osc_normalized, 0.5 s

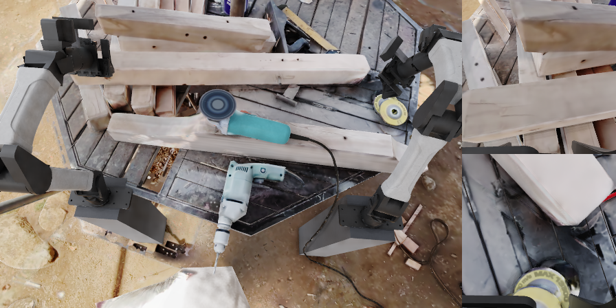R 444 -526 84, 22 30 -93, 83 -55 1, 73. L 339 442 214, 74 2 -67, 1 -100 -1, 74. Camera -214 6 901, 41 2 -91, 7 -100 1

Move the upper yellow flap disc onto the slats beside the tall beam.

[0.006, -0.008, -0.326, 0.001, 0.002, 0.000, -1.00, 0.000, 0.000, 0.000, 0.000, 0.000, 0.000, -1.00]
